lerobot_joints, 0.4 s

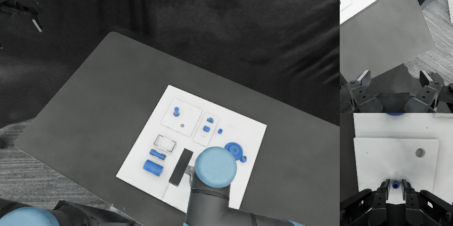R joints -167 -93 144 -142 -90 -76, 282 -43 44, 0 0 -100, 100 0 0, 23. L joints -167 -104 100 -86 -90 133, 351 469 363, -1 0 -100, -87 50 1, 85. Camera 154 -10 766, 39 19 -90, 44 -90 0
{"right_j1.pos": -166.5, "right_j2.pos": -92.7, "right_j3.pos": 144.4, "right_j4.pos": -141.8, "right_j5.pos": -89.8, "right_j6.pos": -76.4, "right_grip.pos": 26, "left_j1.pos": -166.8, "left_j2.pos": -103.5, "left_j3.pos": 100.3, "left_j4.pos": -86.5, "left_j5.pos": -90.0, "left_j6.pos": 133.0, "left_grip.pos": 100}

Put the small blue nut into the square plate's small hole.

{"right_j1.pos": -166.5, "right_j2.pos": -92.6, "right_j3.pos": 144.4, "right_j4.pos": -141.9, "right_j5.pos": -89.8, "right_j6.pos": -76.4, "right_grip.pos": 1, "left_j1.pos": -166.8, "left_j2.pos": -103.5, "left_j3.pos": 100.3, "left_j4.pos": -86.5, "left_j5.pos": -90.0, "left_j6.pos": 133.0, "left_grip.pos": 99}
